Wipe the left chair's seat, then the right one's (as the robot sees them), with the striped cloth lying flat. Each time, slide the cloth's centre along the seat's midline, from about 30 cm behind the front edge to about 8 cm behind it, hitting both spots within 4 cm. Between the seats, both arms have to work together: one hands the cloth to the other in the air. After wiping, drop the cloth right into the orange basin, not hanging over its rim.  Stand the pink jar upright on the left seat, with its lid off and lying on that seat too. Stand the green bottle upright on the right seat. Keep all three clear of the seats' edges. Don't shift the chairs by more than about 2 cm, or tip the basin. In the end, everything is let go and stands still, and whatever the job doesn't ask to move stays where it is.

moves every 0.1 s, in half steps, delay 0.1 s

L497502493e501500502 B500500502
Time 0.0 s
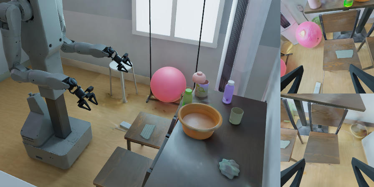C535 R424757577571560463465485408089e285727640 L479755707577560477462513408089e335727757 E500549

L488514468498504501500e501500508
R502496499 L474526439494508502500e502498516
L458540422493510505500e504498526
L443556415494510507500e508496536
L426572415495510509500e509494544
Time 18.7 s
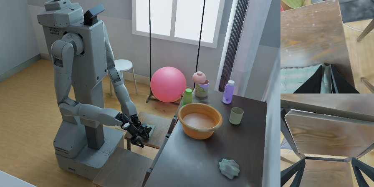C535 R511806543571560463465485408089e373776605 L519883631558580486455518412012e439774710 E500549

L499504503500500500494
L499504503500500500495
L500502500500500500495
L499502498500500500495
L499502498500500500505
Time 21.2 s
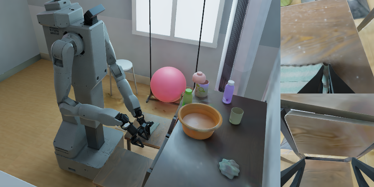C535 R511806543571560463465485408089e372776606 L517881643549582469446501416009e438772730 E500549

L400504542498492501500
R498510522502494495500 L414508543501492502500
R496518545503488490500 L430506536501492502500
R488532578505480485500 L471478518
R481544600508476482500 L500452506497498499500
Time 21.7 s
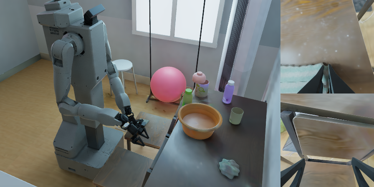C535 R512807550578554469471489405089e369775607 L497881651550582472451500413009e426772742 E500549

R478550603509476479500 L525414503496500495500
R479546601507476480500 L535392508497500493500
R481546600507476480500 L541386505497500493500
R483544599507476480500 L543390500495500493500
R482546597507476480500 L553392492494500491500
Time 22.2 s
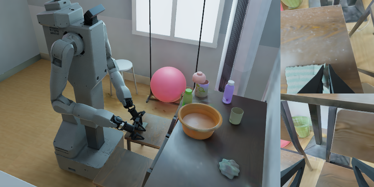C535 R509817579593536494494499400089e357774612 L508853651555578469451500413009e428768752 E500549

R482544597507474480500 L559394487494500491500
R482544597507474480500 L563396486494500491500
R484542595507476480500 L571390483494500490500
R484542596507476480500 L559396485494500490500
R485540598507476480500 L545406489494500491500
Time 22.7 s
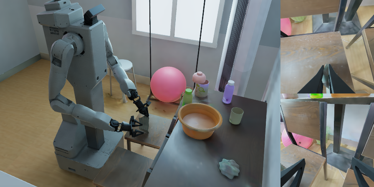C535 R506825602597518516515504401089e355774614 L521830648560573466451500413009e432766756 E500549

R487540598506476478500 L529422491494500491500
R493536597506476478500 L519432493494500491500
R497534596508476477500 L513436495496500491500
R498532593508476477500 L511434496496500491500
R498528576506482483500 L510436498494500491500
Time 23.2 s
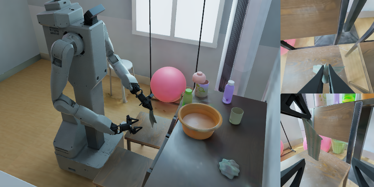C535 R501835627592497538538505408089e360775616 L526813646565567464452500413009e435764758 E500549

R500522560503486486500 L508442499495500493500
R504510531502492493500 L503468501
R509502507 L498492501
R504500500
R504500499
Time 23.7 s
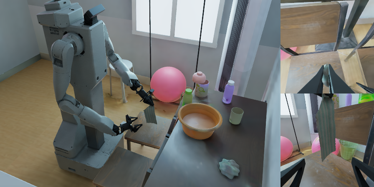C535 R501838636589492544545504411089e366775618 L528805646568563462452500413009e436764760 E500549

hold
hold
hold
hold
hold
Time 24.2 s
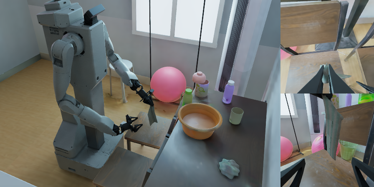C535 R501838636589491544545504411089e367776618 L527805646567564463452500412009e436764760 E500549

hold
hold
hold
hold
hold
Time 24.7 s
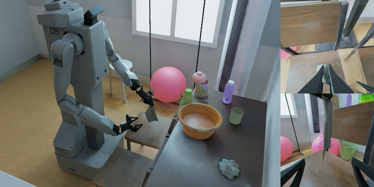C535 R501838636589491544545504411089e367776618 L527805646567564463452500412009e436764760 E500549

hold
hold
hold
hold
hold
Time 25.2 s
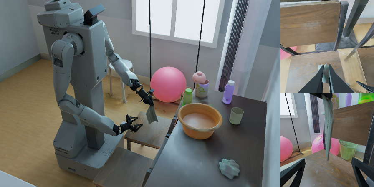C535 R501838636589491544545504411089e367776618 L527805646567564463452500412009e436764760 E500549

hold
hold
hold
hold
hold
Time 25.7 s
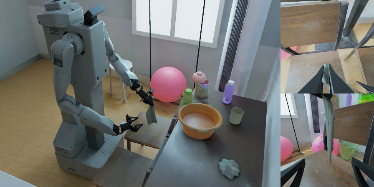C535 R501838636589491544545504411089e367776618 L527805646567564463452500412009e436764760 E500549

hold
hold
hold
hold
hold
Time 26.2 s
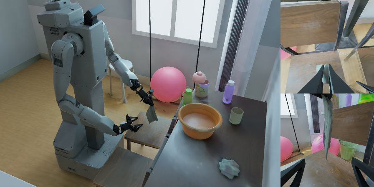C535 R501838636589491544545504411089e367776618 L527805646567564463452500412009e436764760 E500549

hold
hold
hold
hold
hold
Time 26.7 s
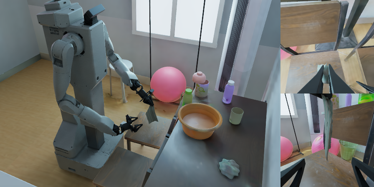C535 R501838636589491544545504411089e367776618 L527805646567564463452500412009e436764760 E500549

hold
hold
R514500507
R529498514
R547494522
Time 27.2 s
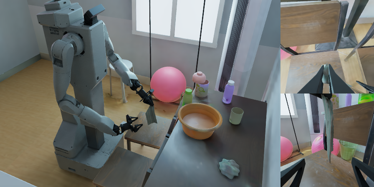C535 R504838636589492544544504410089e370776618 L527805646567564463452500412009e436764760 E500549

R559490528
R559488530
R557490531
R546496525
R539498521e536502494
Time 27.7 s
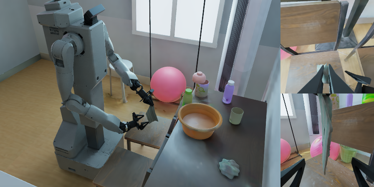C535 R517835643589491544544504410089e379776620 L527805646567564463452500412009e436764760 E500549

R523498515502500499494e523502487
R511500506500500500494
R503506492500502500488
R497508493500500500488
R496508500500500500488
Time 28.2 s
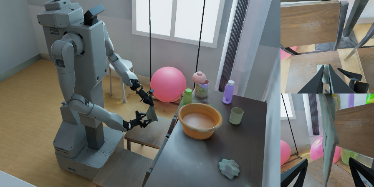C535 R520835645589490544544505411072e383776620 L527805646567564463452500412009e436764760 E500549

R498504501498500501488
R498502501498500501488
R498504501500500500488
R500504500500500500488
R500502500500500500488
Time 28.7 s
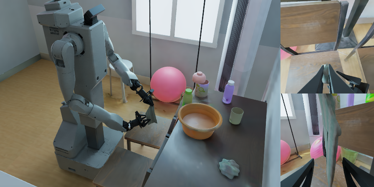C535 R519835644589491544544505411048e383776620 L527805646567564463452500412009e436764760 E500549

R498502501500500500488
R500502500500500500488
R500504500500500500488
R500502500500500500488
R500502500500500500488
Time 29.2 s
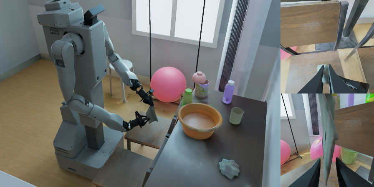C535 R519835644589491544544505411022e383776620 L527805646567564463452500412009e436764760 E500549

R500502500500500500488
R500502500500500500489
R500502500500500500491
R500502500500500500494
R500504500500500500494
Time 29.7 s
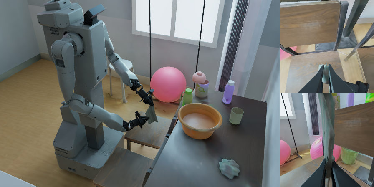C535 R519835644589491544544505411009e383776620 L527805646567564463452500412009e436764760 E500549

R500502500500500500495
R500502500500500500495 L500502500500500500520
R500502500500500500504 L500502500500500500520
L500502500500500500513
hold
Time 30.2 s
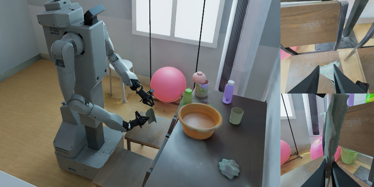C535 R519835644589491544544505411009e383776620 L527805646567564463452500412028e436764760 E500549

hold
hold
hold
R499502492508502503500 L496476501
R496504484516504509500 L493452503
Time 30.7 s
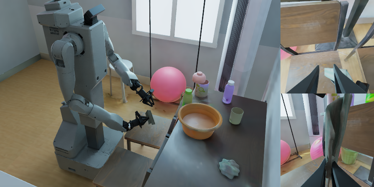C535 R520835644590491543544506410009e382776620 L527804646567564463452500412028e436763760 E500549

R493506471530508516500 L507412517499498496500
R486506465539510521500 L523390530498494494500
R483508464542510524500 L556394549497486493512e502498506
R482508466542510524500e464502497 L577412558496482491512e506502498
R484506465544510524500e466502496 L583426564498480490515
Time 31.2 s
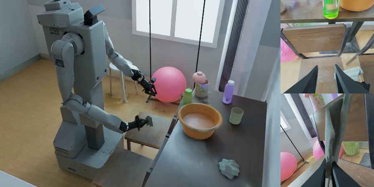C535 R518836634595496532530543415009e377776621 L538779657574560469461501408038e438762763 E500549

R485504463542510524500 L579428559496482491509
R486506454542512524500 L586420559496482489513
R486508458544512524500 L594414564495480487509
R486508465544510524500 L597420561496480489513e535506473
R489506466544510524500e477500501 L601428559497478488510e539508463
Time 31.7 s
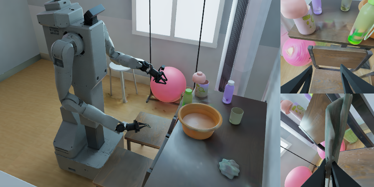C535 R514838622597507523509577437009e371776622 L559760673583552480476501403058e445761761 E500549

R490504465544510524500e478502498 L610440549496478491513
R489506461542510524500 L614444539496482491508
R489508455542512524500 L625452534497490493500
R488508459544512524500 L634454533
R492504469544512524500e494502507 L638464527
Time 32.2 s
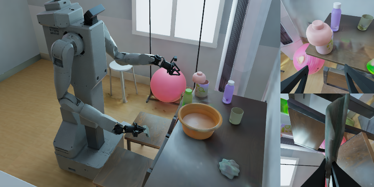C535 R512840610596522518483595472009e368775623 L587748683588547490489500401069e459758754 E500549

R495502472544510524500e499502503 L639468525
R494506451536510520500 L613478514
R492512426526516518500 L589484508e566462487
R493518406515518516500 L547490505e539474502
R494520397508516514500e511506463 L517492506
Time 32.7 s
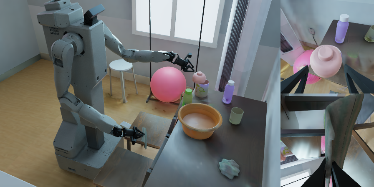C535 R508844595592536514463593503009e369775623 L611744687588547491489501401069e475750750 E500549

R502518392503516514500e518508454 L503498503
R504522380501516514500
R503528372501520514500
R504528380501518514500 Le509490512
R508526385503518514500 Le510488513
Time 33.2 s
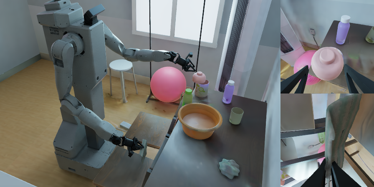C535 R507851567588548501452587513009e376776614 L611744687588547490489500401069e477748751 E500549

R510526384503518514500 L503498503
R511526382503518514500 L504494505
R510526378501518514500 L502500499
R526530397500514511500 L499504498
R544536420500510506500 L499504498
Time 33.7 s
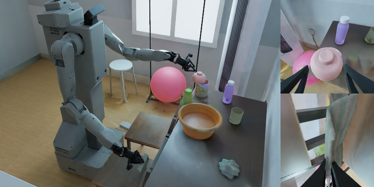C535 R508859539579560489444579523009e390774603 L611743687588546490489500401069e478747753 E500549

R559542449 Le507490512
R564538466 Le508490514
R547524483
R505522496499500498500 L501498504
R473528508498500494500 L499504498
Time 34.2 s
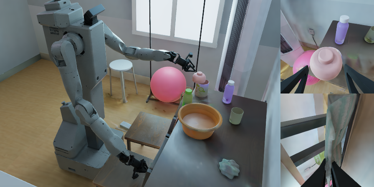C535 R520865532581558488446580524009e405770592 L611743687588546490489500401069e478746754 E500549

R443550520499500498500 L499506498
R431560527500500500500 L500504500
R436552528
R445544524497498499500
R452540519497500497500 L500504500
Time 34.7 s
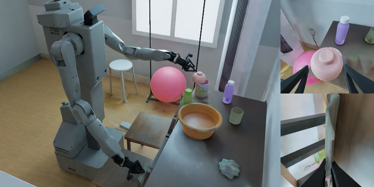C535 R507876537582556488448582524009e401771593 L611743687588546490489500401069e478746755 E500549

R455540516497500497500 Le506494509
R463540515495500493500 Le506492509
R472536511496500491500
R481528505
R500506496
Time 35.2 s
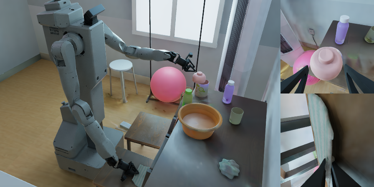C535 R498884541586550486454586522009e400771593 L611743687588546490489500401069e479745756 E500549

R503506497 L499504496
R503504497
hold
hold
L498504501
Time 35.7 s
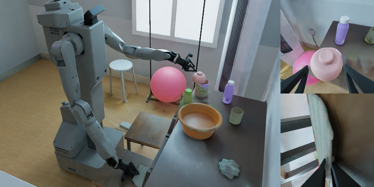C535 R499884540585551486453586522009e399772593 L611743687588546490489500401069e480744755 E500549

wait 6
R477500511 L519518499
R452498521 L540532497
R423500535 L551536497
R421520535 L531514496
R412522545 L529514491498500501500
R412508545 L531518490
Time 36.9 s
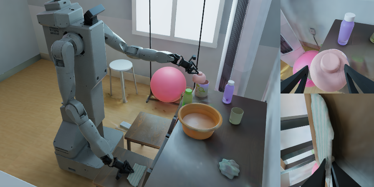C535 R486884545584552485452585520009e383775600 L619750688588547491490500401069e483743752 E500549

R401502548 L534520493
R383512552 L521510494500500500494
R380516556 L513504495500500500494
R388510553 L506500493499500498488
R395504550e422490552 L502502495500502500488
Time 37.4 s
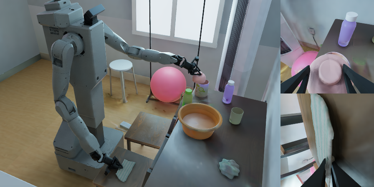C535 R460883556584552486451585520009e361775611 L624752688588547491490500400056e485743749 E500549

R411504541e437490546 L500504494500502500488
R427504537 L501502497500500500488
R460504524 L499502498500500500488
R484502513 L501502497500500500488
R498502505 L501504497500500500494
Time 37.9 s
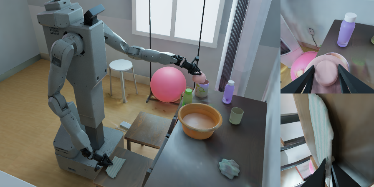C535 R448884561584551485452585521009e351773617 L624752687588547491490500401045e485743749 E500549

R500502504 L499502498500500500494
R500502504 L499502498500500500494
R500502504 L499502498500500500504
R500502504
hold
hold
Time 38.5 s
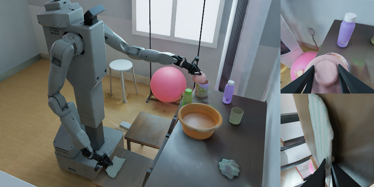C535 R448884561585551486452585521009e350773618 L624752687588547491490500401046e485743749 E500549

hold
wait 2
R509478501 L494480502
R517456504 L490456502
R533416508 L453448501
R537396511 L420450504
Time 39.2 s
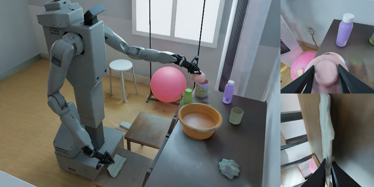C535 R453875562584552487451584520009e348772621 L621745685588547491490499400046e483744751 E500549

R543380511 L384486505
R548378513 L366520503
R553378509490494495500 L356544499
R558376505479486495500e468492489 L349548499e398536557
R559382503473480498500e470496467 L351558503e389538552
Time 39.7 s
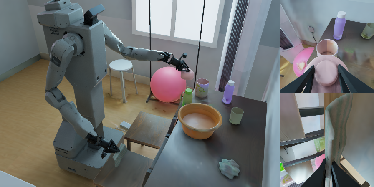C535 R466845566586550487452587514009e342769628 L593746685588547490489500401046e468749760 E500549

R558382494470478499500 L348570506e379538548
R558382488468480500500 L345590501e367542539
R564380492469480497500 L340604497e355544529
R571380500471478497500 L341622485501504502500e352542522
R573378495469478497500 L344636475501506502500e351538516
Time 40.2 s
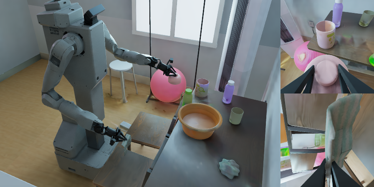C535 R481817566587548491451585482009e339769619 L569759685588546491489501401046e447756767 E500549

R574374492468478495500 L355652465499510503500e361534507
R573376495468478495500 L368660455499512503500e377528499
R571378496469478497500e549516444 L383662449499514503500e396524492
R573376495471478497500e559516442 L404650454500512504500
R578376497470478495500 L428628466501508504500
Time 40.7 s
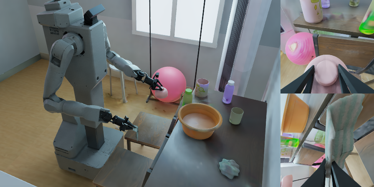C535 R500786566589545497460576449009e350772603 L540795673586548481479500402046e424762766 E500549

R582378500468476495500 L445606470499508498500
R589386497466476496500 L446606467499508498500
R597390496466478496500 L437616467501508502500e461518472
R610400500477484496500 L433620460501510502500e463520465
R622406504486490497500e634490430 L433618460500508500500
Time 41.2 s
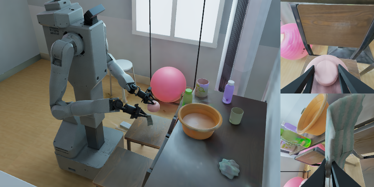C535 R520762567590544502471562427009e371772588 L526822664585547474471500404046e416765760 E500549

R637418504493496498500e647484442 L435616461501508502500
R651420512e661478451 L440614463501508502500
R667426509e675470463 L446610466500510500500
R681430512e685460472 L452604465499510498500
R694432518e693450482 L472590479
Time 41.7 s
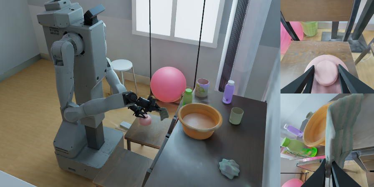C535 R544753569589545503472560425009e396769581 L510850655582548467463500407045e412769750 E500549

R705434523e698438489 L491578488
R707444517e693430493 L504568494
R706456516e686422498 L509560496
R698476512e672420501 L507546497
R687492510e657420507 L505534496
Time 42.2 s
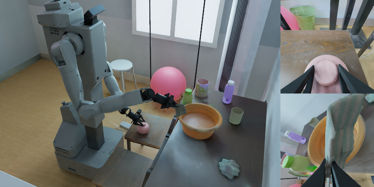C535 R573749571589545503472561425009e422759580 L510865655582548468463500407045e413772742 E500549

R675510506e643420513 L503522497
R660524502e629420516 L502512495
R631526500e608430518 L504506499
R603522500e586438518 L504502500
R556506500
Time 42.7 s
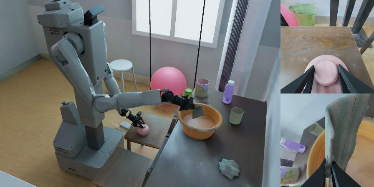C535 R599756572589545503472560425009e441749582 L509868655582548468463500407045e414773739 E500549

R519492499
R502496499 L504500499
R499504496
R499506496
R499504496
